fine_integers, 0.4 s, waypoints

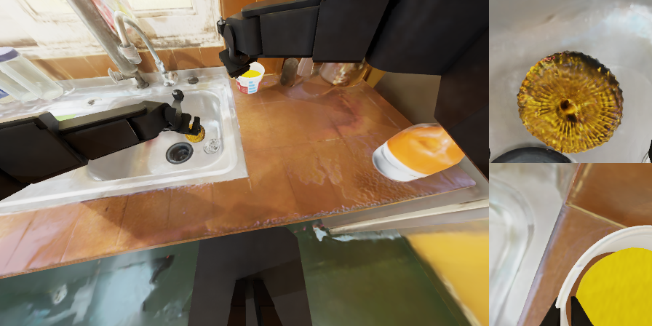R 740 54 61, 51 14 -85, 51 -84 16, 6. L 618 255 -80, 50 -9 -86, -17 -99 0, 99. Base. Camera 218 25 328, 50 0 -87, 0 -100 0
73982,5381,6143,28841,8719,8556,551,61810,25541,-8026,29804,-2580,8047,9885,0,0,0

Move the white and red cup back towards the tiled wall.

74014,5423,6355,28810,8821,8610,2214,61814,25529,-8003,29803,-2579,8050,10000,0,0,-5
